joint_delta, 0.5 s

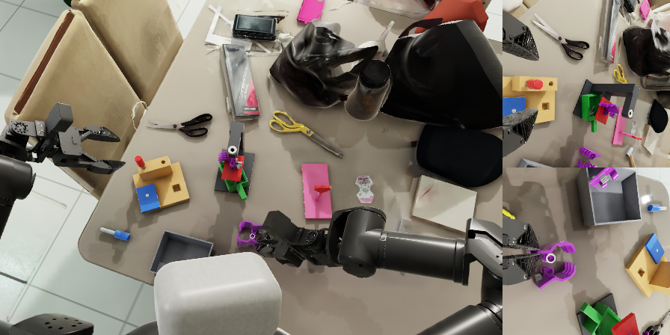R joints -100 -60 126 -134 -77 27 -9, 328 -65 58, 23 56 -80, 93 -37 0, 4. L joints -26 61 -11 -98 22 36 -73, 505 304 189, 29 -70 -66, -93 -38 0, 65. Camera 32 -48 1164, 42 2 -91, 7 -100 1

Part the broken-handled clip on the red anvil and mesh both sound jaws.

R512508504512508492500496 L500500500500500500500501
